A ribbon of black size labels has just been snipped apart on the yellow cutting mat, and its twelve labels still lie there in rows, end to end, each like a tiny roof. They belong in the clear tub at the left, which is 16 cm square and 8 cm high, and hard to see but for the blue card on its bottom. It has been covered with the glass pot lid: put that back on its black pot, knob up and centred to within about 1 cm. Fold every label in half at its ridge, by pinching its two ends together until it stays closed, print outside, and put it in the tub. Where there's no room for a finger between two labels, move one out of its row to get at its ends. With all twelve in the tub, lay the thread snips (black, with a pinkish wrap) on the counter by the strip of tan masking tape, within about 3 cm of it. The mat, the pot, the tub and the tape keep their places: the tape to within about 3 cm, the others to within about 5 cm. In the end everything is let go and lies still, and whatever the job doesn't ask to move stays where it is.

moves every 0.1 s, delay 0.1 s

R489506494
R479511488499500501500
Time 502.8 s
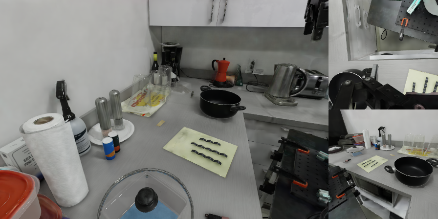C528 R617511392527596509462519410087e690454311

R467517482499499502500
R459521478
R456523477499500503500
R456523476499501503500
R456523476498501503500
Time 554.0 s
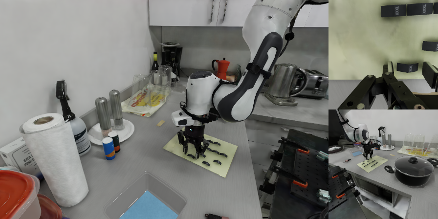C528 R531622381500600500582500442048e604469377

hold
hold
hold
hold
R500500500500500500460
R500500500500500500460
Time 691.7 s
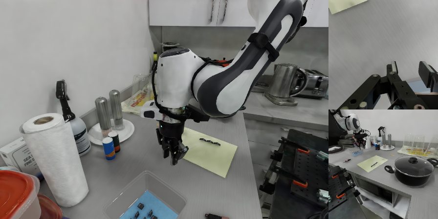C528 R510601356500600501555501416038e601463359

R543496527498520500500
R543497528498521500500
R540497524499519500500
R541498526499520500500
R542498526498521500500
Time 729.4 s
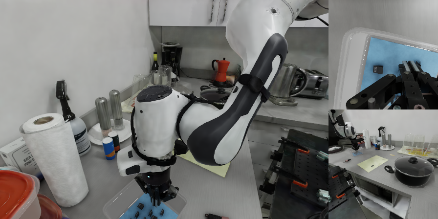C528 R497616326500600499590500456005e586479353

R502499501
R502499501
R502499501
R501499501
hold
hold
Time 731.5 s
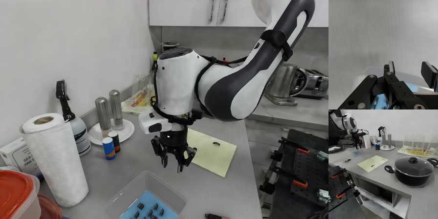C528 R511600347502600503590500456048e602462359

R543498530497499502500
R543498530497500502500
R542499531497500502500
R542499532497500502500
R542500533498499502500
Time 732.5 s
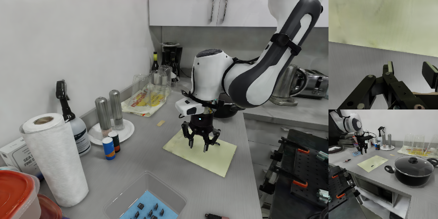C528 R537604373503600501590498456048e615455366

R540500533499500503500
R539500532
R539501532
R539501532
R538502532499499503500
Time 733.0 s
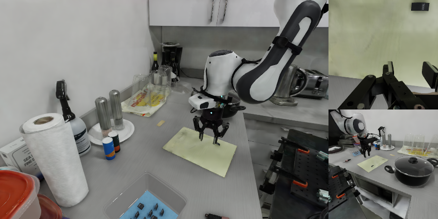C528 R550606387503600501590498456048e620454369

R537505532
R536508531
R526506521
R521513515
R515518510
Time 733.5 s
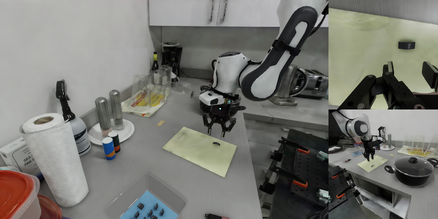C528 R561609399502600501590498456048e623454373

R513523507
R509520504
R504521500
R500519498
R497518497
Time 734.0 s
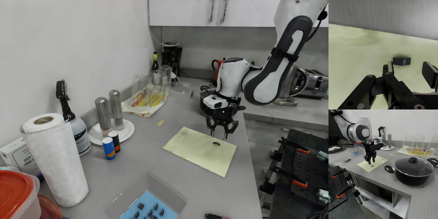C528 R565616401502600500590498457048e622457377

R496516497
R496515498
R496514499
R496514499
R496511499
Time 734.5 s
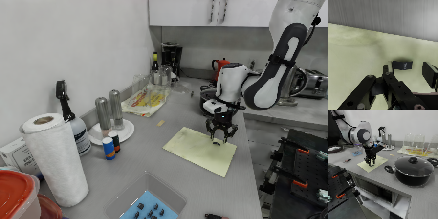C528 R565620401502600500591498458048e619460379

R496508498
R496505498
R496503498
R497502499
R499502499
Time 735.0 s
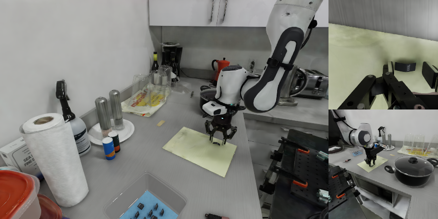C528 R564621401500600500590500457048e618461380

hold
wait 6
R501500500
R501502500
R501502500
hold
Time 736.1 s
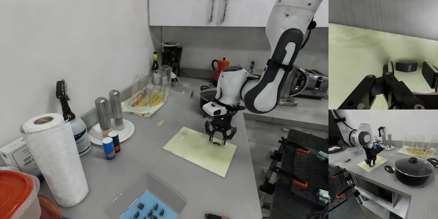C528 R564622401500600500590500457048e617461380

hold
hold
hold
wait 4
R499500500500500500460
R499500500500500500460
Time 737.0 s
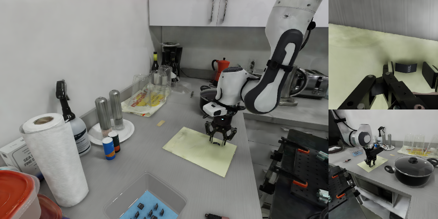C528 R564622401500600500590500457040e617462380

R499500500500500500460
R500500500500500500464
R500500500500500500473
R500500500500500500482
R500500500500500500491
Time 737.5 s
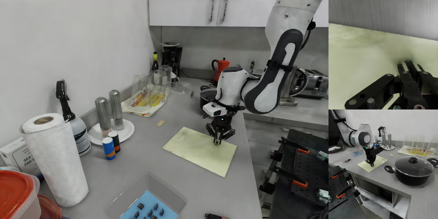C528 R564622401500600500590500457005e617461380

R500500500500500500495
R500500500500500500495
R500500500500500500495
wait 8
R500487500
R500473500
R494461495
R492451490
R487454480
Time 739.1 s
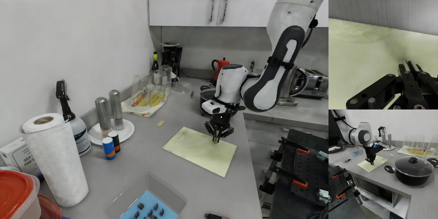C528 R559615400498600500590502456005e619459377

R484460472
R481471466
R479479463499500497495
R477484462499501497495
R473486463499501497495
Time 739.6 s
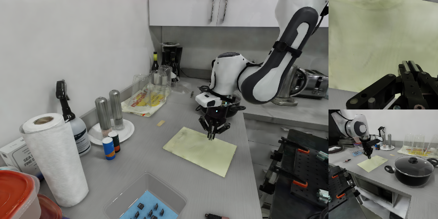C528 R549607388498600501591502458005e620454370

R470486465499501497495
R469487466499502497495
R468488466499502498495
R467490465499502498495
R467491464498502498495
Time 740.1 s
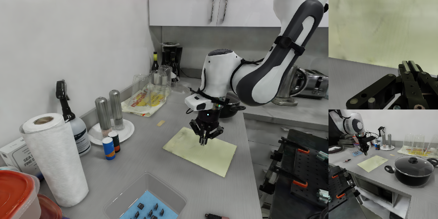C528 R537603375498600502591503458005e616455366

R466493464498501497495
R466493464497501497495
R465494464497501497495
R465494464497502497495
R465494463498502497495
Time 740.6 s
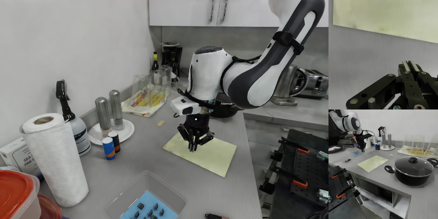C528 R525600364498600502591503458005e611456363

R465494463498502497495
R465494463498501497495
R464495463497501497495
R464495464497501497495
R464496464498501497495
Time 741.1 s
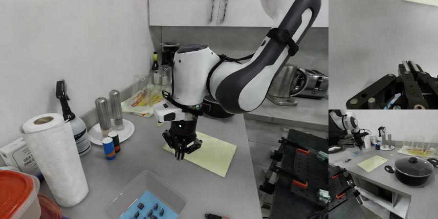C528 R511598350498600502591503458005e604461359

R464497463498501497495
R464498463498501497495
R463502463498501497495
R463505465498501497495
R467517470499501497495
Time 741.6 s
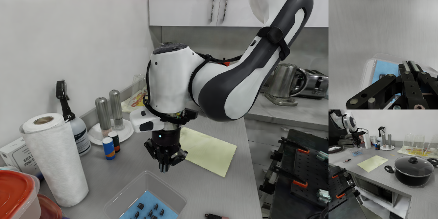C528 R498598336498600501590502457005e596467356

R472526476499501497495
R480526485
R487527493
R491525499
R493521502
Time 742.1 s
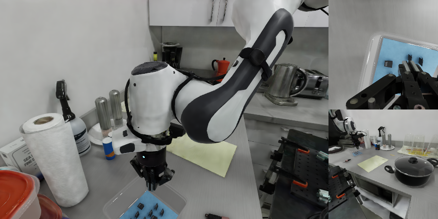C528 R493608331500600500590500456005e588475354

R494517501
R494514500
R494511499
R495509499
R495508499
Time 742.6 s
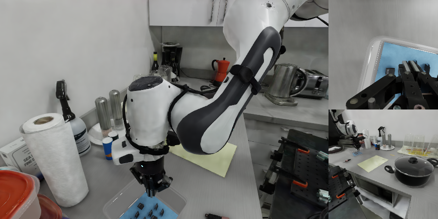C528 R493613331501600500590500456005e586479355

R495508499
R495508499
R495505499
R495502499
R496500500
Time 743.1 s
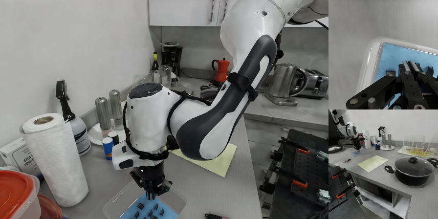C528 R493616330501600500590500456005e584481354

R496498500
R497498500
R498499500
hold
hold
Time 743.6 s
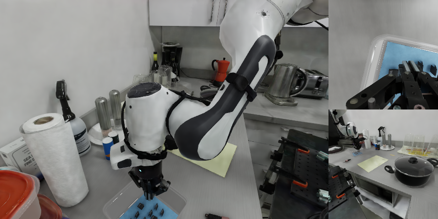C528 R491616331500600500590500456005e584482354

hold
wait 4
R501497500500499500514
R501495500500499500512
R502482500500499499511
R502469500
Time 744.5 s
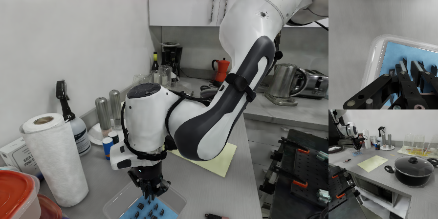C528 R491615331500600500590500456017e585480354

R508456498500501499500
R516447496499502499500
R531449494499506499500
R546457493499508499500
R559471492499511499539
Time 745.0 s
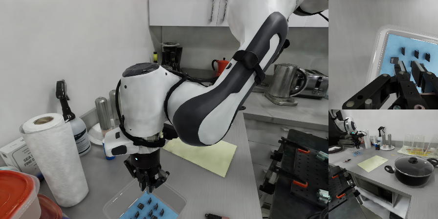C528 R493601329499600501588501452018e590473352

R566481491499513499539
R567488490499514499536
R567491490499518500528
R566491490499522501519
R553491493499518501511
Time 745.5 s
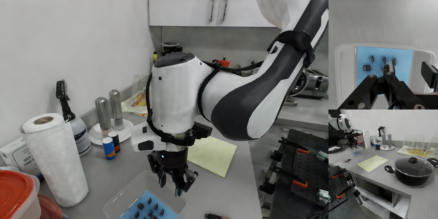C528 R512600325501600501577500436055e599462350

R546490494499520501500
R540489495499523501500
R535489495499527501500
R533490495500528502500
R530491496500529502500
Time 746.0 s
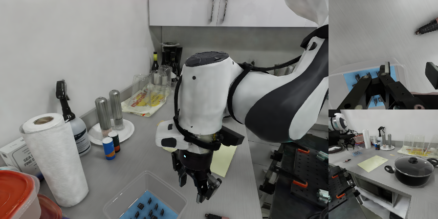C528 R522598322502600500555499417056e606457347

R527491497501529502500
R525491499500529501500
R523491499500529501500
R521492500500529501500
R521493500500529501500
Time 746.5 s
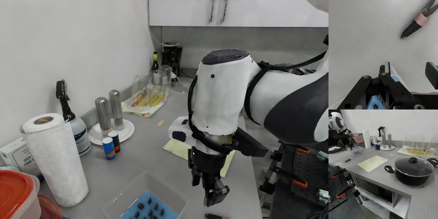C528 R527597321502600500527500404056e609454345

R521493499500530501500
R522494499500530501500
R523495499500529502500
R525496498500529502500
R526499498500524501500
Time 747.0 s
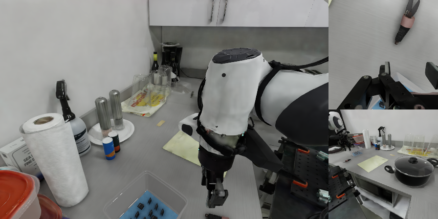C528 R532597320501600500488500401056e612452342

R525500499500519501500
R522501499500514501500
R520501500500512501500
R519501500500510501500
R519501500500509501500
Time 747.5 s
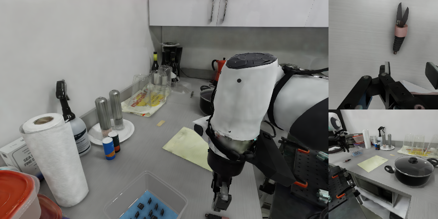C528 R536599319501600500473500404056e613451341

R519500500500509501500
R517499501500507501500
R514497501500505501500
R512496502500503501500
R510496502
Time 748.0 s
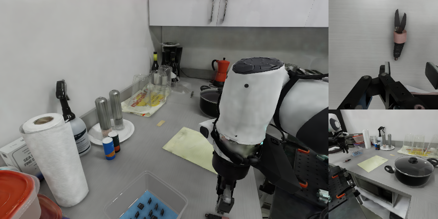C528 R538600319501600500468501405056e614451340

R510496502
R510496502
R510496501
R507496501
R504497500
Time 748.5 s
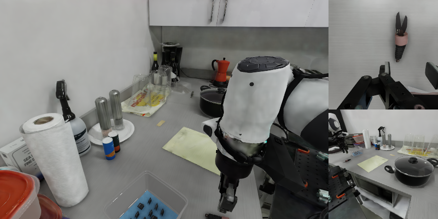C528 R540599319501600500467500406056e615450340

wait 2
R498502499
R498502499
R498502499
R498502499
R498502499
R498502499
R498502500
R498502499
R504516496
R510529493
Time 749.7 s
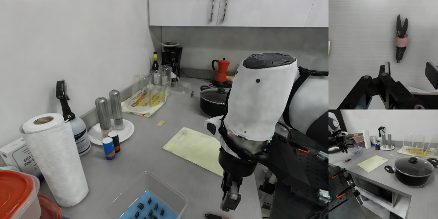C528 R541600319500600500466500406056e615450340

R513536492
R514541494
R510540497
R507535499
R504524500
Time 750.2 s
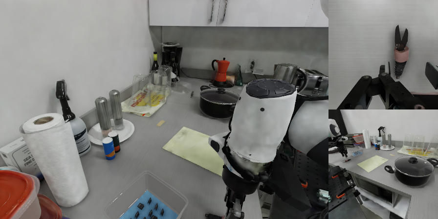C528 R546613317501600499465500406056e608455339

R500520501
R498516501
R496515501
R497514500
R497513500
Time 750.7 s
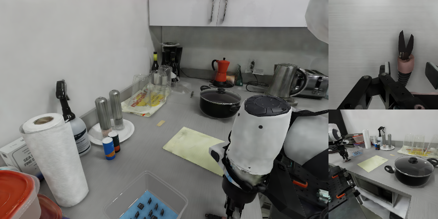C528 R546618317501600499465500406056e603458338

R498513500
R498512500
R498512500
R498509500
R498506500
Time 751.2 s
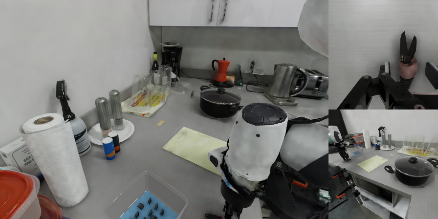C528 R546622317501600499465500406056e600461337

R498503500
R498502500
hold
hold
hold
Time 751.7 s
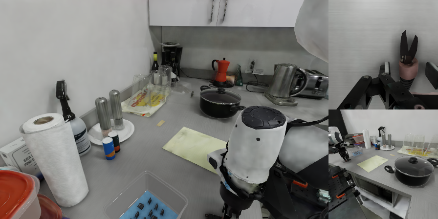C528 R546622317501600500466500406056e599462337

hold
hold
hold
R500499500500500500460
R500499500500500500460
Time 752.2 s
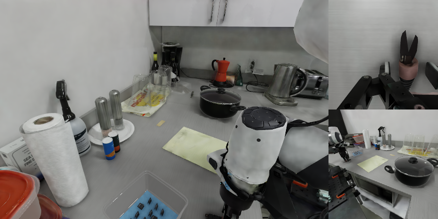C528 R545623317501600500467500406049e599462337

R500499500500500500460
R500499500500500500460
R500500500500500500464
R500500500500500500472
R500500500500500500472
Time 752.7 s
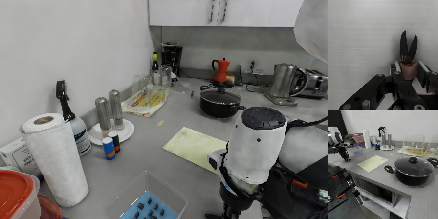C528 R545623317501600500467500406028e599461337

R500500500500500500472
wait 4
R500488500
R500477500
R499464505500499500490
R499452511500497500490
R498453526500493499490
R498458538500489499490
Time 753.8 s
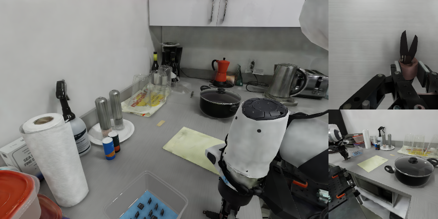C528 R542615317499600500468499405028e603458340

R498470547500486498490
R498481550500485498490
R498489549500484497490
R496493546499483497490
R492494545499483497490
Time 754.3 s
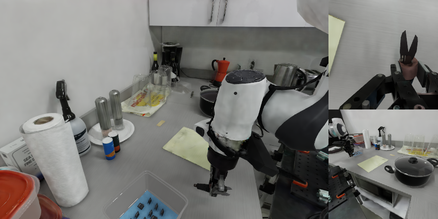C528 R538608336498600501485501401028e609454347

R489495544499483498490
R487496544499483498490
R487499543498483498490
R486500542498482497490
R485501543498482497490
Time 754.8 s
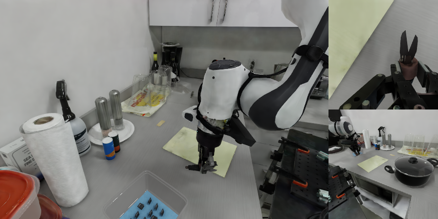C528 R533607356498600502507502400028e609456355

R484501543498482497490
R484501543498482498490
R484501543498482498490
R484502543498482498490
R483501544498482498490
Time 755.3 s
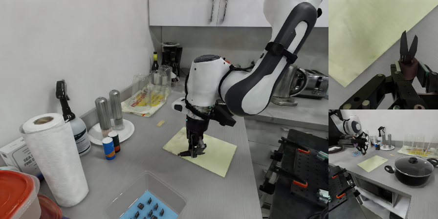C528 R527607373499600502526502404028e608459363

R483501544498482498490
R482501545498482498490
R482501545498482498490
R482501545498481499490
R481501545498481499490
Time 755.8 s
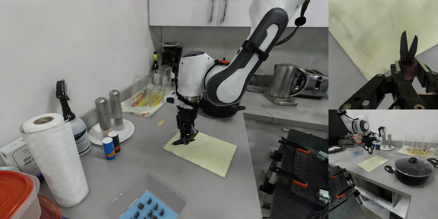C528 R521607390499600502545502411028e606464371

R481501545498481499490
R481501545498482499490
R481501545498482499490
R481501545498482499490
R480501546497482499490
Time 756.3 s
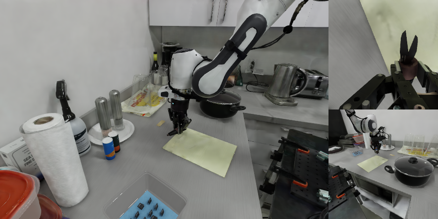C528 R517607406500600502560502420027e605469378

R479501546497482499490
R479500547497482499490
R479501547497481499490
R479500547497481500490
R479501544497483500490
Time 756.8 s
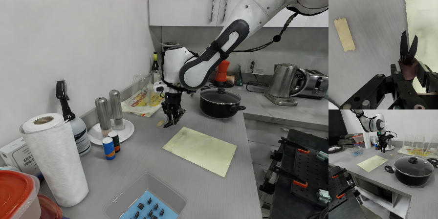C528 R511607423501600502575501434027e603477385

R483500533497487500490
R485500528497488500490
R486500523497489500490
R487498521497490500490
R489498520497491501490
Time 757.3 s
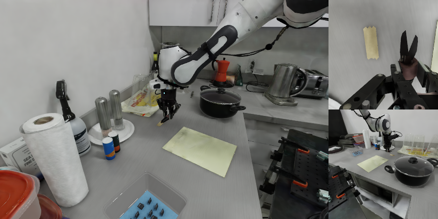C528 R507608434501600502583501444027e601485390

R491498517497492501490
R493498515497493501490
R494497513497494500490
R494497511497494500490
R494496510497494500490
